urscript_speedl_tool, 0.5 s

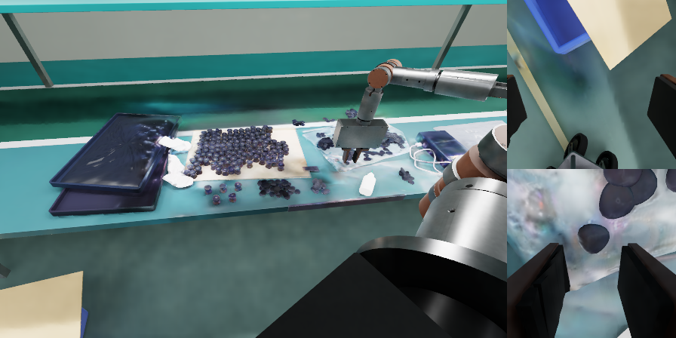R 340 547 643, 0 100 0, 100 0 -1, 27. L -658 617 50, -15 97 18, 24 -15 96, 72. Base. Head -35 43. Camera 582, 0 68 73, 100 0 0

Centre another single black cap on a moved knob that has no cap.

speedl(in_tool([0.001, 0.002, 0.009, 0.00, 0.00, 0.00]), a=5) # right
rq_move(159) # right
speedl(in_tool([0.000, 0.000, 0.000, 0.00, 0.00, 0.00]), a=5) # left
rq_move(1) # left
set_base([0.000, 0.000, 0.000])
set_head([0.00, 0.00])
